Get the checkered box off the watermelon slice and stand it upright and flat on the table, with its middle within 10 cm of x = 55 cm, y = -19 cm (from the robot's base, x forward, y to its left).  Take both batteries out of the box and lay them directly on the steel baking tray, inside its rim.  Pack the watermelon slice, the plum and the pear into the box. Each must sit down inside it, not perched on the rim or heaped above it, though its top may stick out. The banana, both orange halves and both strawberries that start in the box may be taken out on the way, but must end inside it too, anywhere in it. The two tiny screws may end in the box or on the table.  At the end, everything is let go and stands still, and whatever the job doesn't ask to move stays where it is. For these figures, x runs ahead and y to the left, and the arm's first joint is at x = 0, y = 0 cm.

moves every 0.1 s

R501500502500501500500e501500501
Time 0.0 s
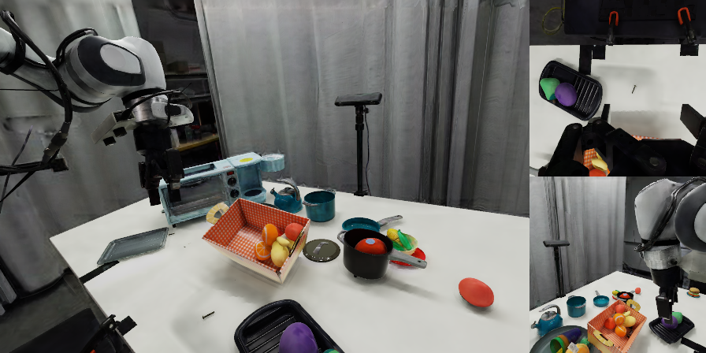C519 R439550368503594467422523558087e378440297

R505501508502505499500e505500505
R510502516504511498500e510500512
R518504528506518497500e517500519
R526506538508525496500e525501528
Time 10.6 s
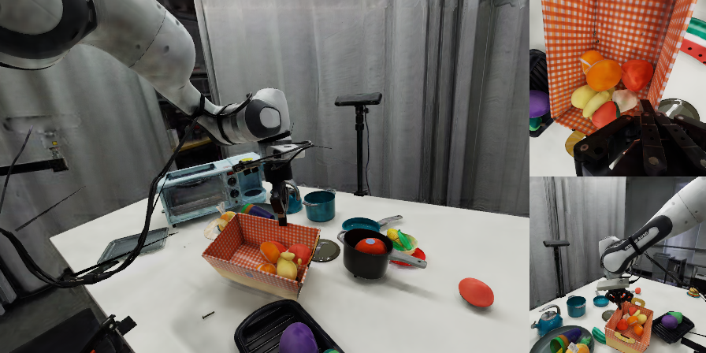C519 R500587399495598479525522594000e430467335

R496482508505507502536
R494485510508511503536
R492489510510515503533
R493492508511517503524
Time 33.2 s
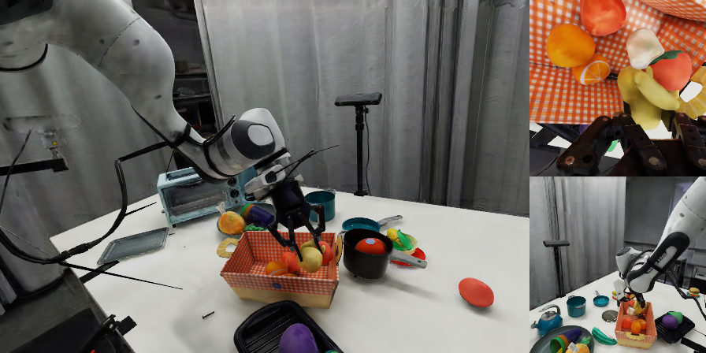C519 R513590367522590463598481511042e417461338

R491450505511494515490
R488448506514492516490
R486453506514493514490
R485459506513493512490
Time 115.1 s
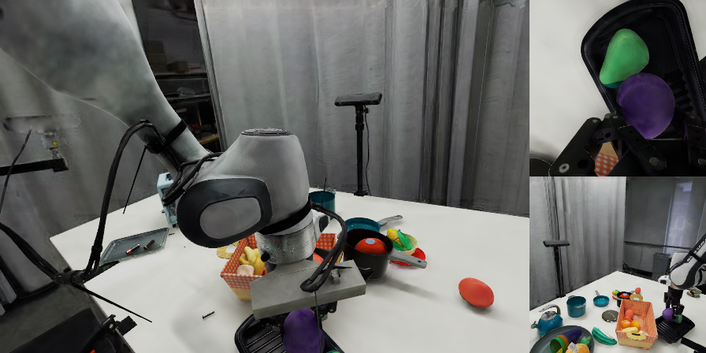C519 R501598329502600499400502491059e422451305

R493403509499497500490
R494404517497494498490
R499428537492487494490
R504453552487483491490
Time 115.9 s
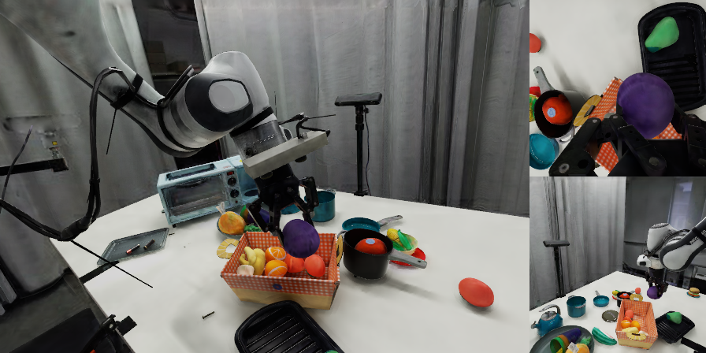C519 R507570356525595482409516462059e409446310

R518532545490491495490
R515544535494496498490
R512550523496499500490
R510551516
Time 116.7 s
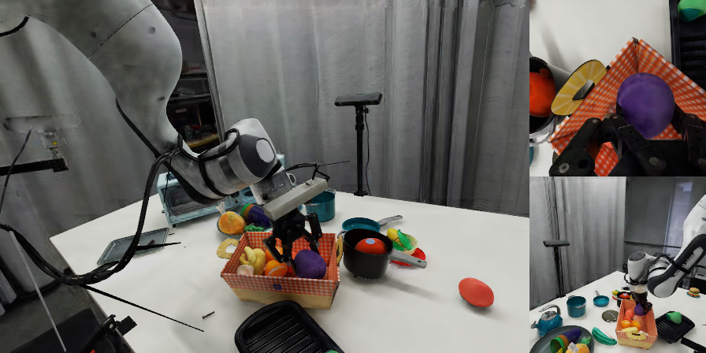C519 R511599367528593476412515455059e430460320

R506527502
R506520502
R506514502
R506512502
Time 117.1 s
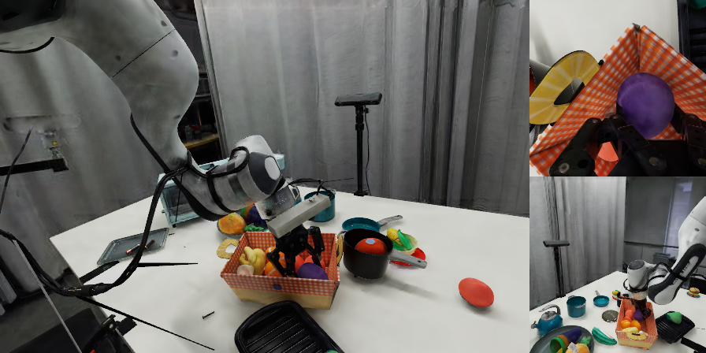C519 R511607367528593476412515455059e435464323

R504507501
R503502501
R503499500
R503497500
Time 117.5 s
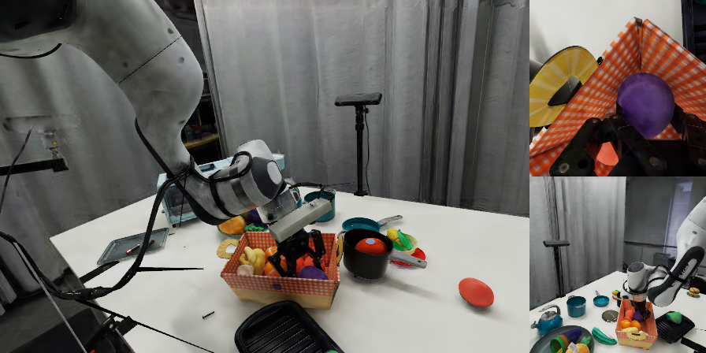C519 R512609367528593476412515455059e436466323

R503496500
R503496500
R503496500
R502496500
R501497500
R500497500
R500498500
R500498500
R499498500
R499498500
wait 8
R499500498
R499500498
R499500498
R499500498
R499500498
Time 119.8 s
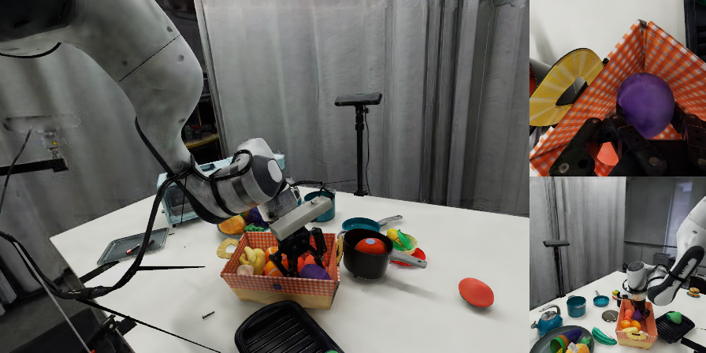C519 R513608368529593477412516455059e435466323

R499500498500500500517
R499500498500500500517
R499499499500500500517
R499499499500500500511
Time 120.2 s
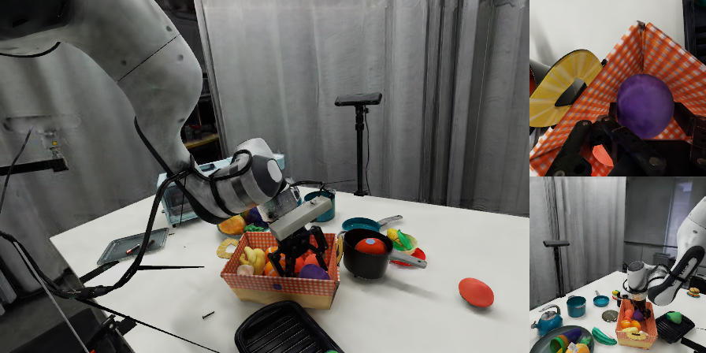C519 R512608367529593477412516455075e435465323

hold
hold
R496489503
R493478506
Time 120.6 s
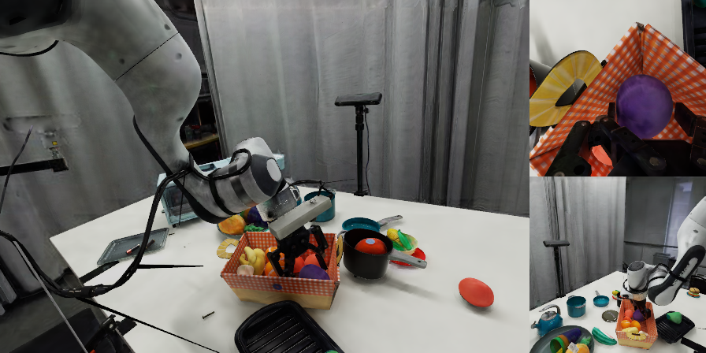C519 R512607367529593477412516455076e434464323

R490465509
R486456510
R483442506500502502500
R483432501501502504500
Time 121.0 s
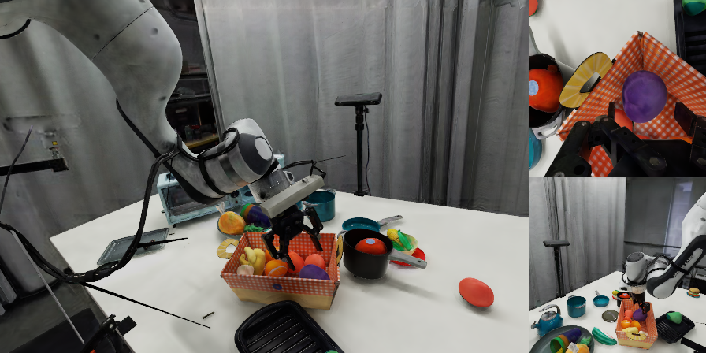C519 R511594370531592477412519456076e428458320

R486441471505511506508
R490454443510519509508
R493473418514526511506
R495486408516529511500
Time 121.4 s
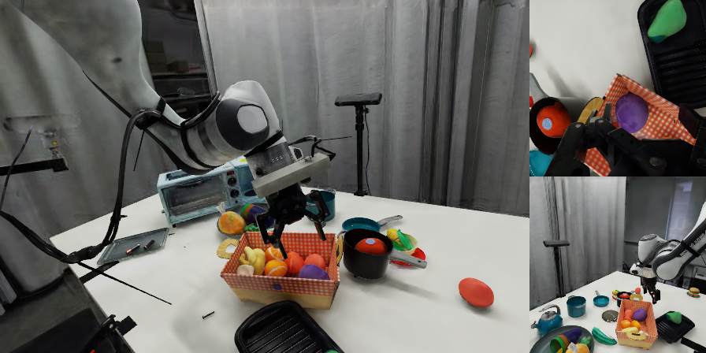C519 R510581358522595478405516474084e418450313

R496501412518530510500
R497512418518531509500
R498523432517528508500
R500529444516525507500
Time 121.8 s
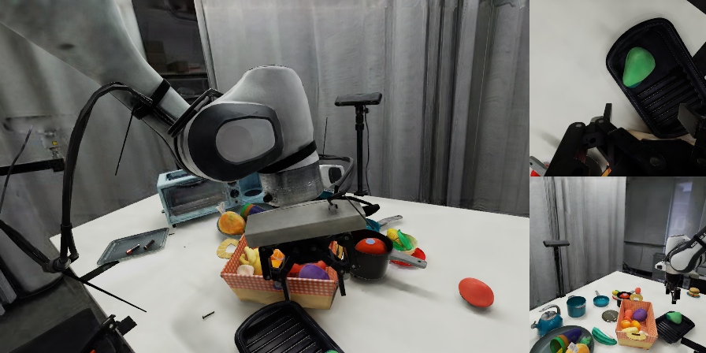C519 R508583326505599490401506513084e415447303

R502528462513518505500
R505525475511513504500
R507518491508507502500
R508512501506503501500
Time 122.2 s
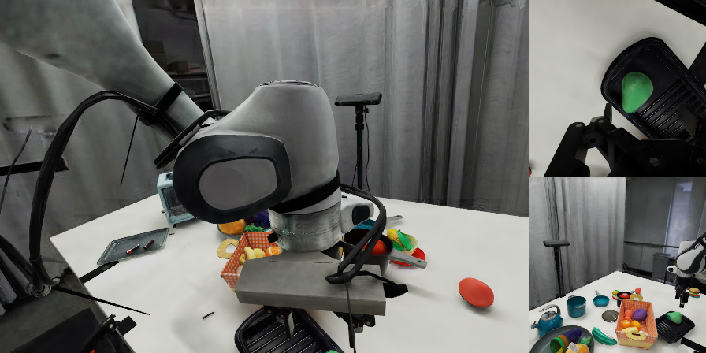C519 R507588315500600496404501528084e418448300

R508508506505500500500
R508505508504499499500
R508505508504499499500
R508505507504499499500
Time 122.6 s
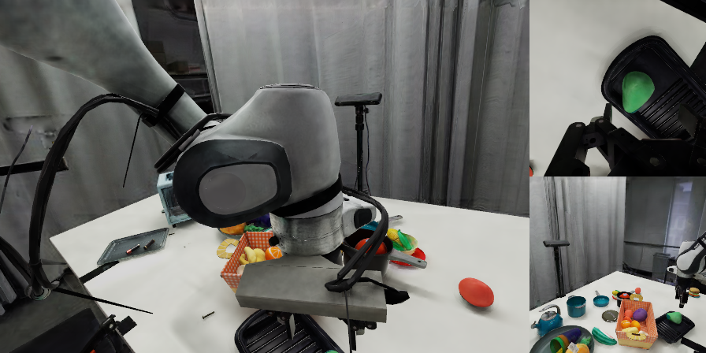C519 R508589315500600498404501530084e419449300

R507505506503499500500
R506504505
R505502504
R504500503
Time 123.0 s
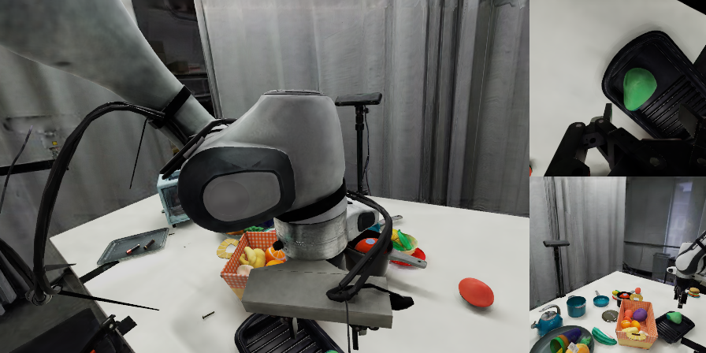C519 R509590317500600500404500529084e420449300

R502499502
hold
hold
hold
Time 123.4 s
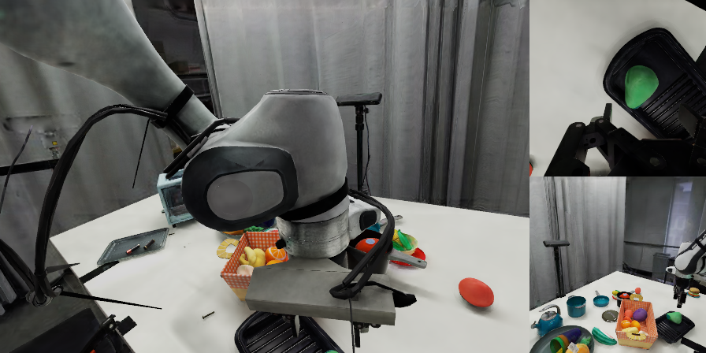C519 R509590317500600501404500529084e421450300

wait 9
R496510497500499500500
R493522494
R492536493
R494547493500498499500
R498548494
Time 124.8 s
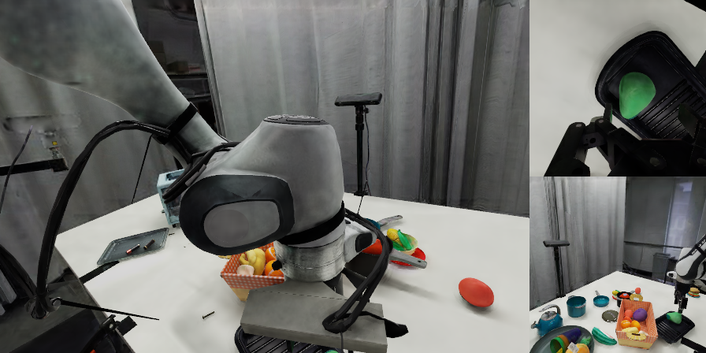C519 R506598316499600502404498529084e425452299

R501546495499497498500
R504537495498498498500
R505530495498498498500
R507520496498498497500
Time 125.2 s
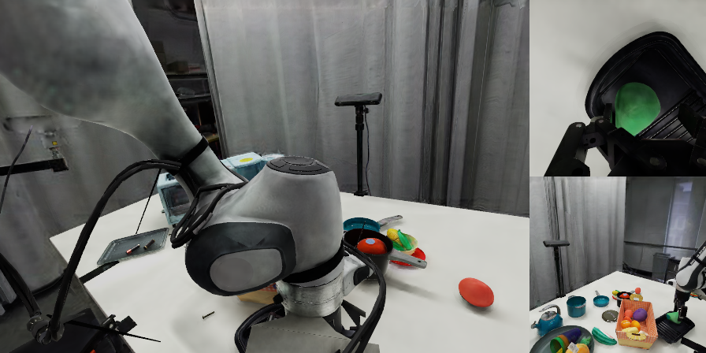C519 R505609316498600502404497528084e432456299

R508514497498499497500
R508509497498499497500
R508506497498499497500
R508504497498499497460
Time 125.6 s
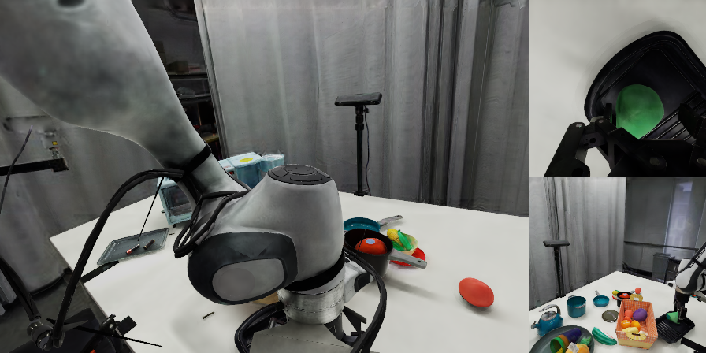C519 R505611316498600502404498528082e433458298

R507504497498499498460
R507504497498499498460
R506504497498499498460
R504505498498499498460
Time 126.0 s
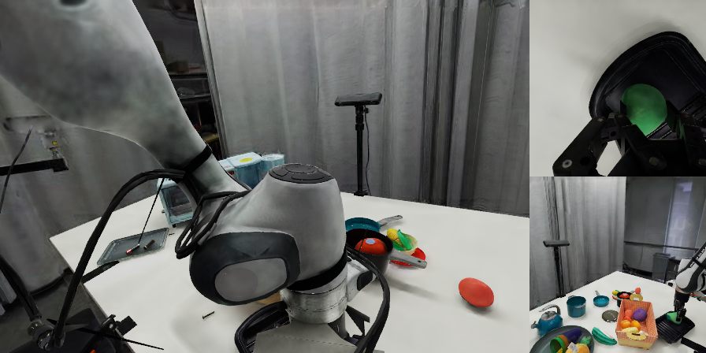C519 R507611315500600502404499527050e433458299

R502505499498500499460
R501504500499501499460
R501504500500501500460
R501503499500501500460
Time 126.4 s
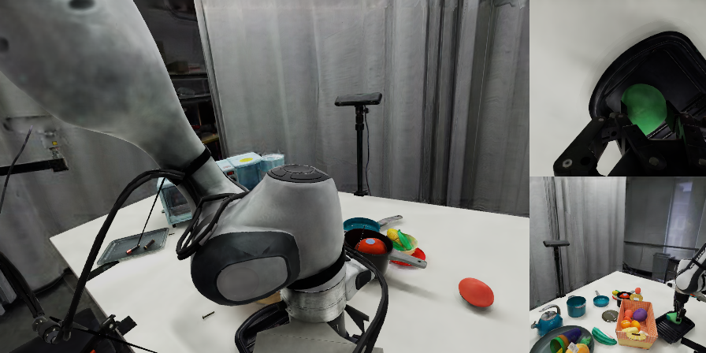C519 R507611315500600500404500527049e434458299

R501503499
R501503499
R501503499
R501503500
R501503500
R501503500
R501503500
R501503500
R501503500
R501503499
R501503499
R501503500
R501490500
R501476500
R500457501
R498439503
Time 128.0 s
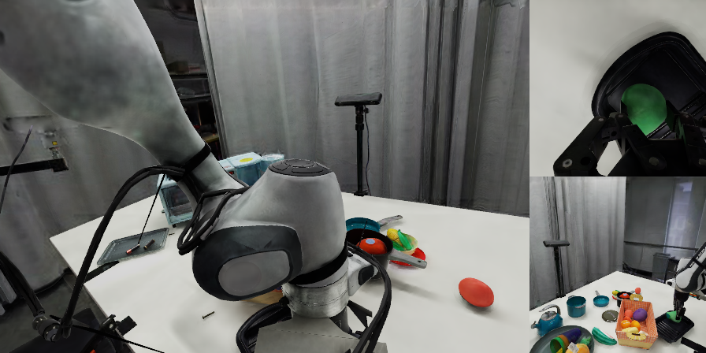C519 R508608315501600500404501527049e431456299

R495419511
R490406518501499500490
R483416540500496498490
R477432559499493496490
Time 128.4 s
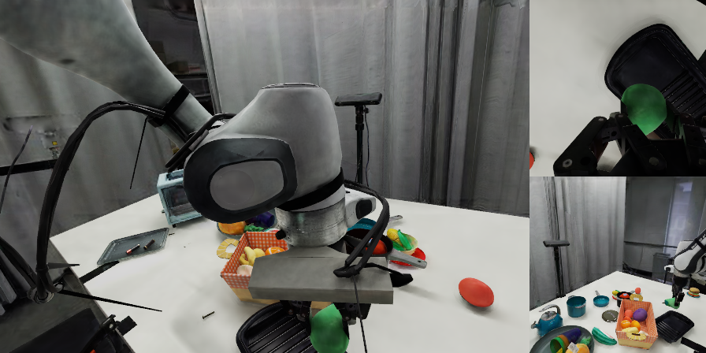C519 R511586322504600499403504525049e419449301

R471459576498491494490
R467479583497490494490
R468491583496489493490
R474496581496489491490
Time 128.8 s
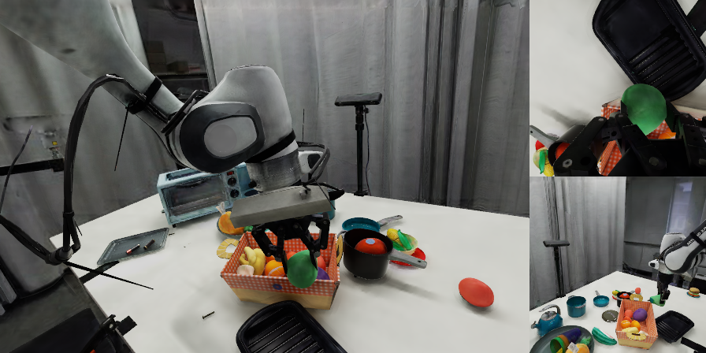C519 R505580345510599497402510515049e412446306

R478499571496490491490
R481503564497492492490
R485510545498495495490
R490515529499497497490
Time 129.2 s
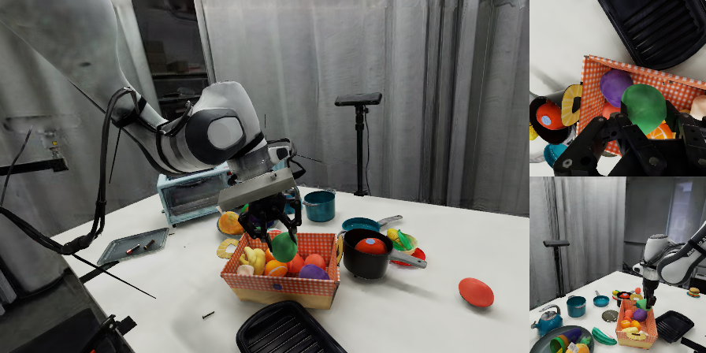C519 R498582367520598495402520504049e413447311

R495512514
R500506505
R502500501
R502495500
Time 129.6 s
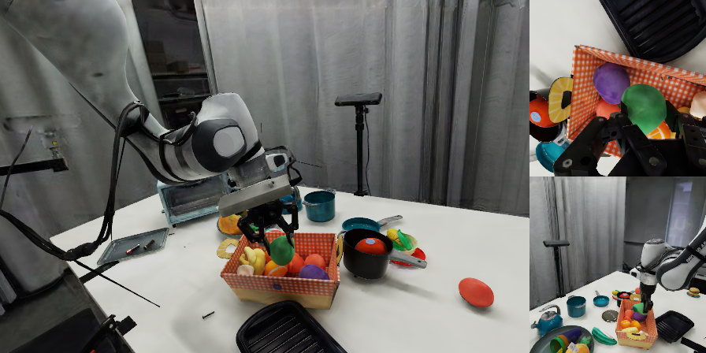C519 R497586370520598495402520504049e416449313

R502494499
R501494499
R501495498
R500495498
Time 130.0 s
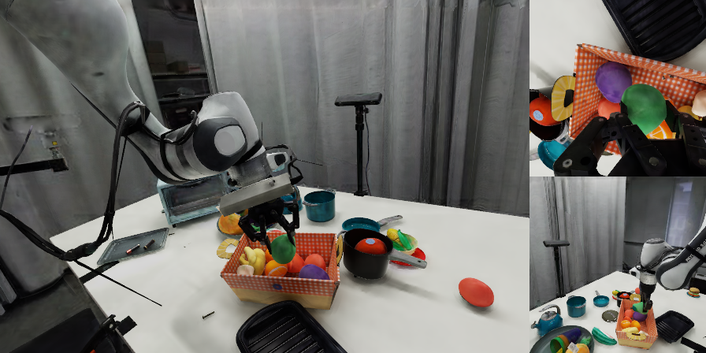C519 R498585370520598496402521504049e416449313

R499496498
R498496497
R498497497
R498497497
R497498497
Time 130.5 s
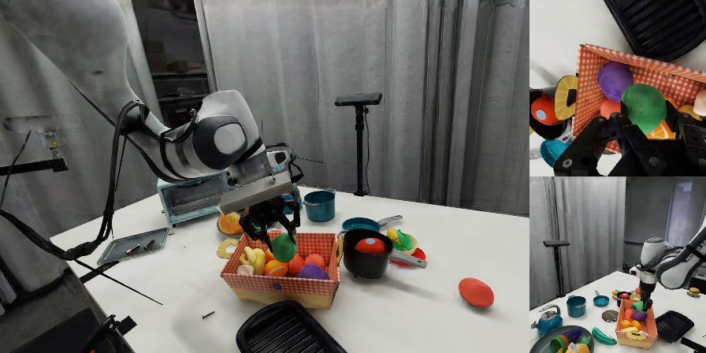C519 R498584370521598496402521504049e415449312

R497499498
R496500499
R497501499
R497501499
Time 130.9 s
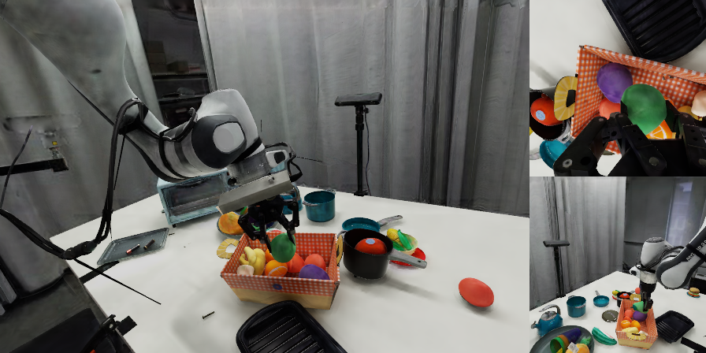C519 R498584370521598495402521504049e415448312

hold
hold
hold
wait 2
R501513500500501499490
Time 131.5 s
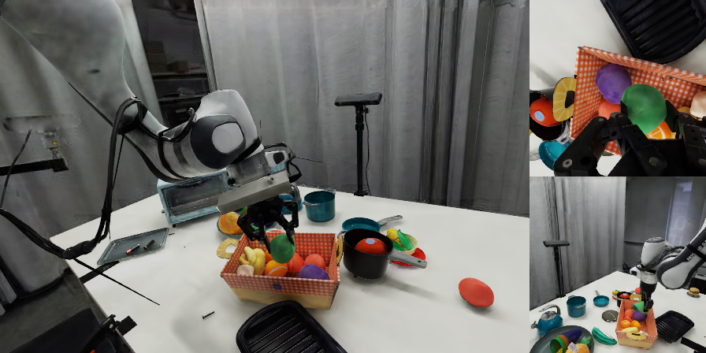C519 R497584369521598495402521504049e415449312

R501527500500502498490
R502541500500503497490
R504552502501504496490
R504551504502503498490
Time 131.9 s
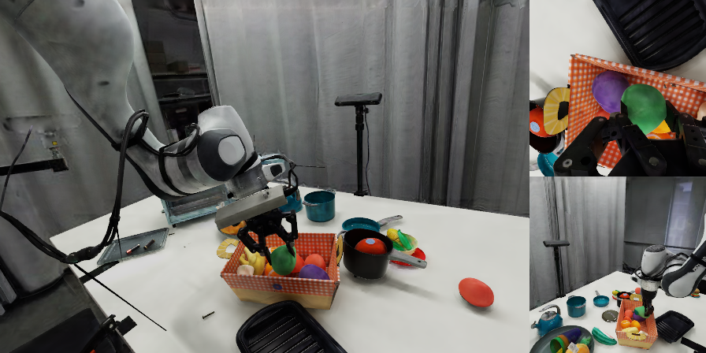C519 R496592367524597492403525506049e419451314

R504546506502502499490
R506537507
R509531508
R509528508
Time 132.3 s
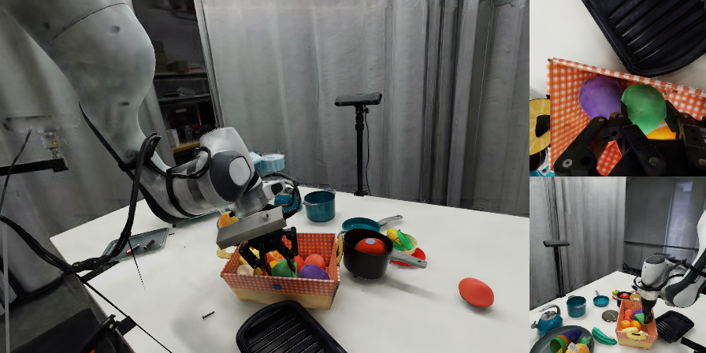C519 R496601367525597492404526508049e424454316

R508529507
R506526506
R505523506
R503520506
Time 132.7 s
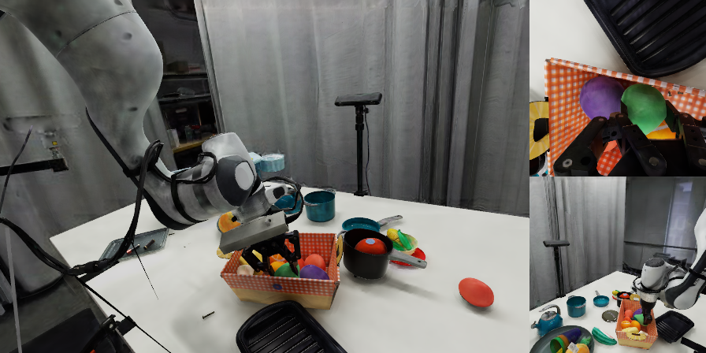C519 R497603367526596493404527509049e426456318

R502519506
R502519506
R502518506
R501517506
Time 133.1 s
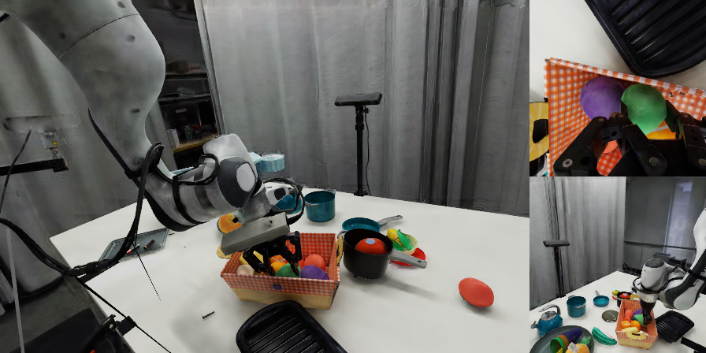C519 R498604367526596493404527509049e427456318

R500516506
R500516506
R500516506
R500515506
R500515506
R500508504501499501521
R499500502501499501521
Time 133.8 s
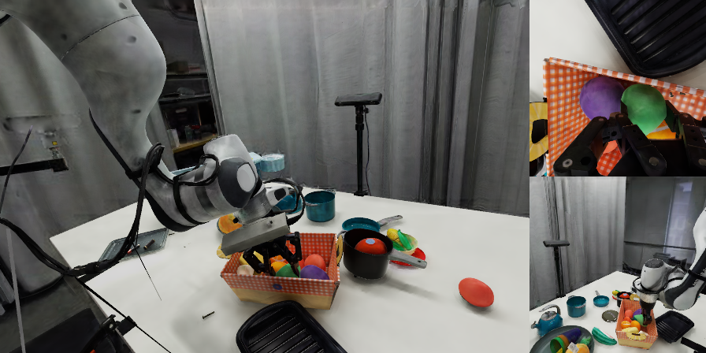C519 R498604367526596493404527509052e427457318

R499500502501499501521
R499500502501499501515
R499500502501499501505
R499499502
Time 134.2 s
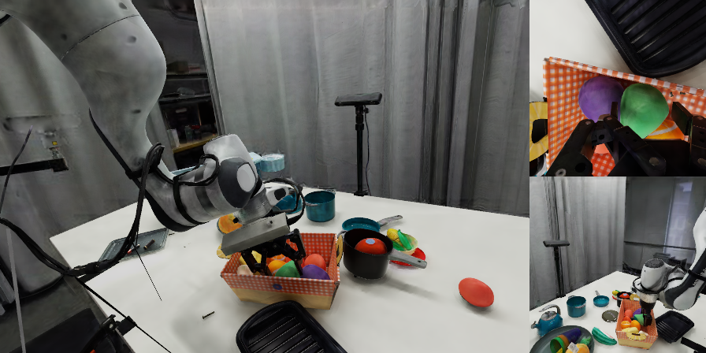C519 R498604367526596493404527509070e427456318

R496488502
R494478503
R491464502
R490453498
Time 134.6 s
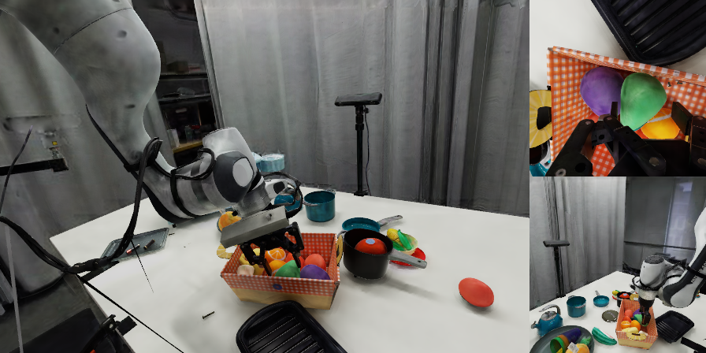C519 R497601370525597495404526509070e425455317

R487443502498502502500
R485436509498504503500
R482449532499510507500
R482464552500514510500
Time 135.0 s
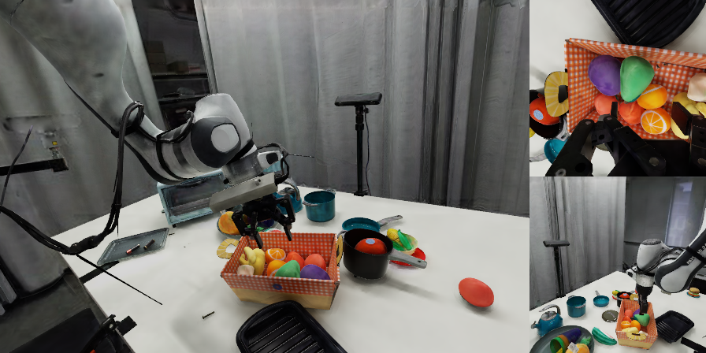C519 R493583377521598495404522515070e415449315

R484481569501518513500
R487493580501520515500
R491506586502522516500
R493516589502524516500
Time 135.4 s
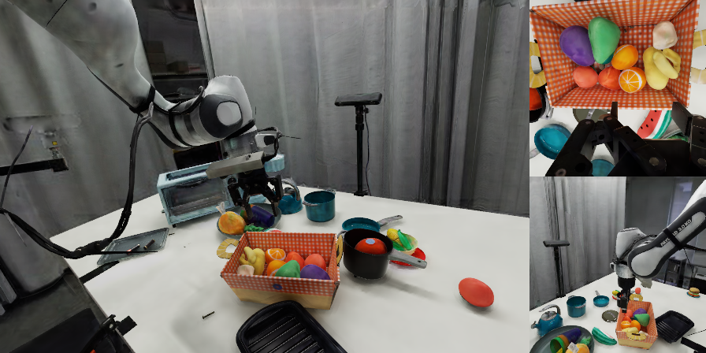C519 R488577395510599494405512530070e416451320

R496525582502523516500
R497529574501521515500
R500527559501517512500
R501523546500514510500
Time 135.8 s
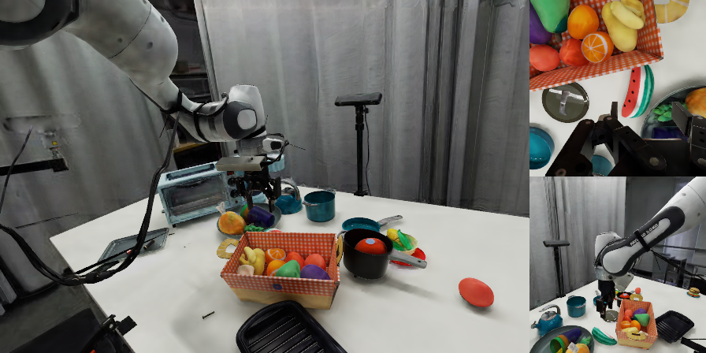C519 R485584418496600497412498548070e428463331

R502515529499510507500
R502508517499507505500
R502504509499505503500
R501502504498503502500
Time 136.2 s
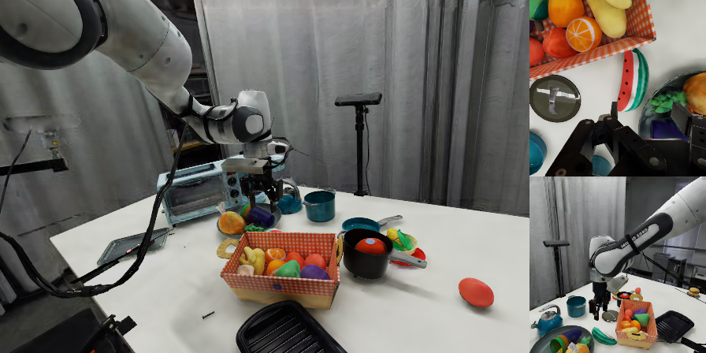C519 R486586423492600498415494552070e431468334

R499501502498503502500
R499502502498503502500
R499502502499502502500
R499503502
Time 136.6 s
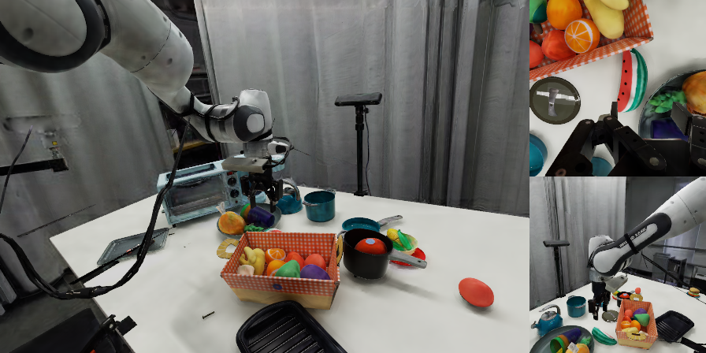C519 R486586424491600497416494554070e432469335

R500502501
hold
hold
hold
